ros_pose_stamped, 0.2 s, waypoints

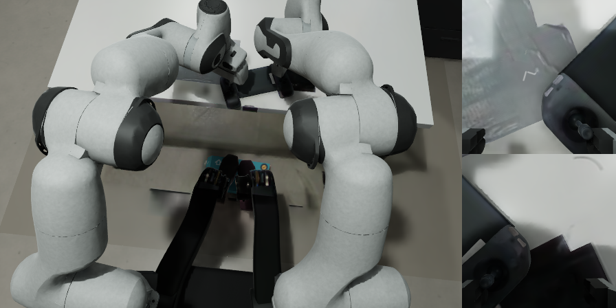R 699 -212 42, -1 0 -100, 87 -49 -1, 78. L 637 15 43, 0 -1 -100, -49 -87 1, 78. Camera -32 -31 981, 40 0 -92, 2 -100 1
right_pose: {position: {x: 0.6994, y: -0.2117, z: 0.0415}, orientation: {x: -0.864, y: -0.503, z: 0.002, w: 0.002}}
right_gripper: {position: 0.0780}
left_pose: {position: {x: 0.6374, y: 0.0153, z: 0.0431}, orientation: {x: 0.968, y: -0.252, z: 0.000, w: 0.004}}
left_gripper: {position: 0.0780}

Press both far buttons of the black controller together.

right_pose: {position: {x: 0.6978, y: -0.2117, z: 0.0441}, orientation: {x: -0.864, y: -0.504, z: 0.002, w: 0.002}}
left_pose: {position: {x: 0.6346, y: 0.0147, z: 0.0465}, orientation: {x: 0.967, y: -0.253, z: 0.000, w: 0.002}}
